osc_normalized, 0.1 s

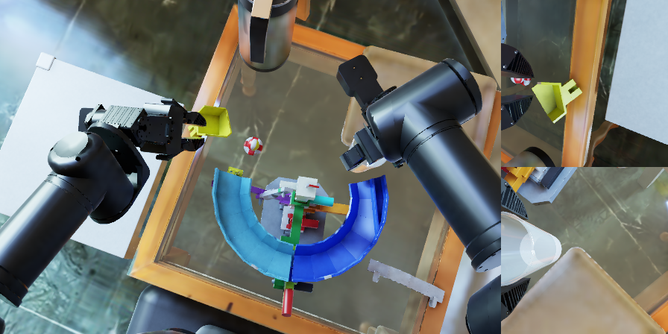R 440 -117 123, 2 2 -100, 74 -67 0, 63. L 385 190 94, 31 -34 -89, 94 21 25, 20. Camera 172 16 1086, 18 6 -98, 31 -95 0

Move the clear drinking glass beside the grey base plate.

[-0.015, 0.005, -0.020, -0.019, 0.002, -0.020, 0.53, 0.000, 0.000, 0.000, 0.000, 0.000, 0.000, 0.59]
